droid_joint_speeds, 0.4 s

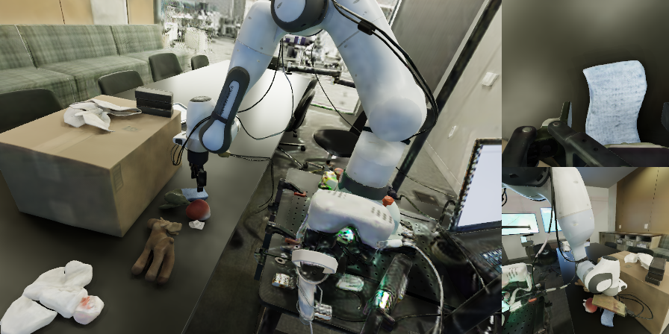R joints -15 45 5 -121 -16 166 -38, 530 -72 54, -1 -1 -100, -66 75 0, 87. Camera 199 652 664, 15 -83 -53, -95 -28 16

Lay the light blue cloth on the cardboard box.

[0.00, 0.16, -0.02, 0.08, -0.09, 0.07, -0.11, 0.00]
